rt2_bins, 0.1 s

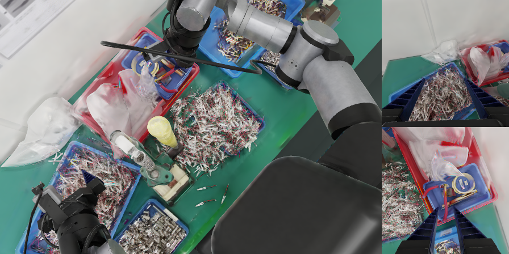R 488 -226 122, 13 34 -93, 95 -30 2, 38. L 431 220 216, 78 -12 -61, -17 -99 -2, 103. Camera 197 8 1007, 13 -14 -98, -74 -67 0

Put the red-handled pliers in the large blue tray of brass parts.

0 129 128 126 127 130 131 162 128 128 128 128 128 128 0
